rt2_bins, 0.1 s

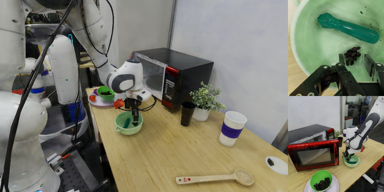R 488 60 34, 0 0 -100, 58 82 0, 39. Camera 56 -472 596, 59 63 -50, 74 -68 1

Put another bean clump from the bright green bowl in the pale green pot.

0 126 133 140 127 126 130 143
